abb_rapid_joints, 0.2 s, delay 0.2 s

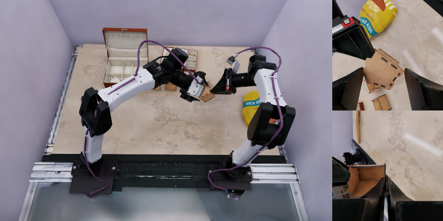R joints -9 95 80 -65 -58 -10, 312 -212 205, 22 82 -52, 22 -57 -79, 2. L joints -48 112 104 -31 47 65, 279 -155 242, -20 -88 -43, -76 42 -50, 67. Camera -193 -7 960, 47 0 -88, 3 -100 2
T_ROB_R: MoveAbsJ [-9.3,95.0,80.4,-65.1,-57.8,-9.9], vmax, fine, tool0;
T_ROB_R: g_MoveTo 2.3;
T_ROB_L: MoveAbsJ [-48.5,112.2,103.8,-31.3,47.2,65.1], vmax, fine, tool0;
T_ROB_L: g_MoveTo 67.4;

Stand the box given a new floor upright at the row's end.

T_ROB_R: MoveAbsJ [-9.3,95.4,80.8,-65.6,-58.8,-9.9], vmax, fine, tool0;
T_ROB_R: g_MoveTo 0.0;
T_ROB_L: g_MoveTo 86.5;
